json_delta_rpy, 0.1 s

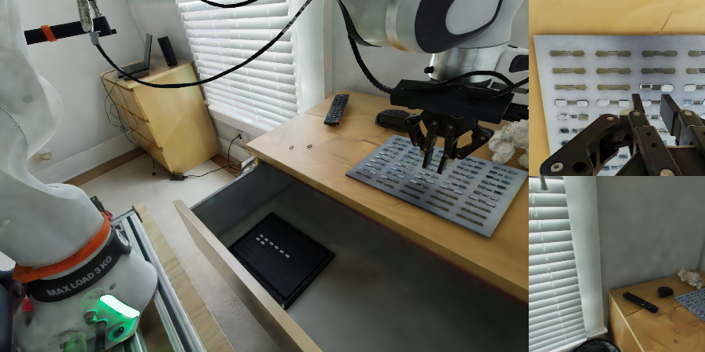R 594 -244 70, -1 -1 -100, -6 100 -1, 23. Camera 121 -403 407, 40 69 -60, 79 -60 -16

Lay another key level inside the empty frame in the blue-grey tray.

{"arm": {"position": {"x": -0.2, "y": 0.2, "z": -0.5}}}
